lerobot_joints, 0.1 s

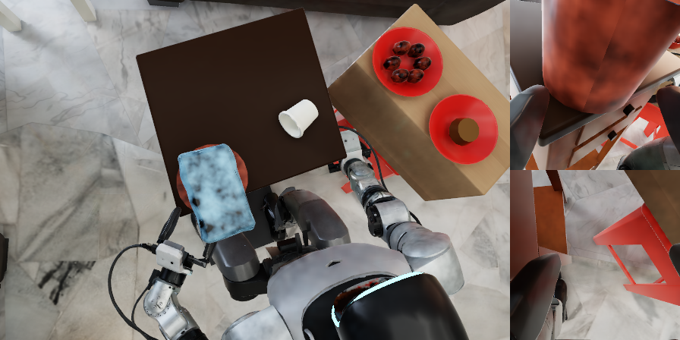R joints -15 -10 -11 75 -1 -7 2, 215 -258 581, 52 -21 -82, -11 -98 18, 78. L joints 30 26 12 1 -32 -11 -62, 174 167 796, 72 -67 -17, -62 -74 27, 78. Camera 206 142 1615, 3 -15 -99, -34 -93 13
{"right_j1.pos": -15.2, "right_j2.pos": -9.6, "right_j3.pos": -11.2, "right_j4.pos": 75.4, "right_j5.pos": -0.6, "right_j6.pos": -7.0, "right_j7.pos": 1.5, "right_grip.pos": 100, "left_j1.pos": 30.4, "left_j2.pos": 25.7, "left_j3.pos": 11.8, "left_j4.pos": 1.4, "left_j5.pos": -31.8, "left_j6.pos": -10.7, "left_j7.pos": -61.5, "left_grip.pos": 100}

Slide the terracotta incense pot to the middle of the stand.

{"right_j1.pos": -15.2, "right_j2.pos": -9.6, "right_j3.pos": -11.2, "right_j4.pos": 75.4, "right_j5.pos": -0.6, "right_j6.pos": -7.0, "right_j7.pos": 1.5, "right_grip.pos": 100, "left_j1.pos": 31.0, "left_j2.pos": 25.8, "left_j3.pos": 12.2, "left_j4.pos": 0.5, "left_j5.pos": -32.5, "left_j6.pos": -10.6, "left_j7.pos": -61.5, "left_grip.pos": 100}
